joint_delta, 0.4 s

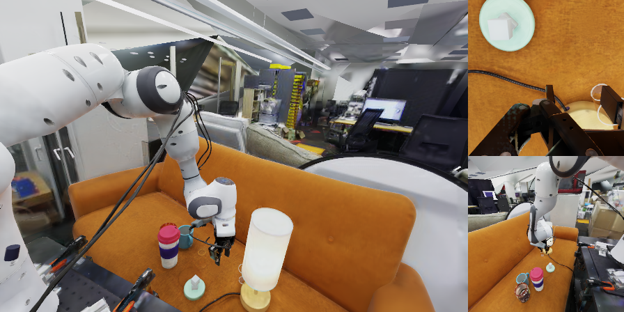R joints -1 64 -14 -108 41 166 57, 494 -202 141, -4 -3 -100, 97 -26 -3, 53. Camera -56 -428 799, 88 33 -34, 38 -92 7

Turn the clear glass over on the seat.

R695707269714391349779519
